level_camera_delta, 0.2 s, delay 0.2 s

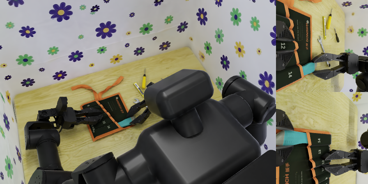R -27 1084 631, -74 59 -34, -41 1 91, 33. L -177 1074 646, 84 41 35, 38 0 -93, 21. Camera 1108, 0 81 59, 100 0 0

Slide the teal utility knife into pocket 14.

R466502487500500502481 L500500500500500500490
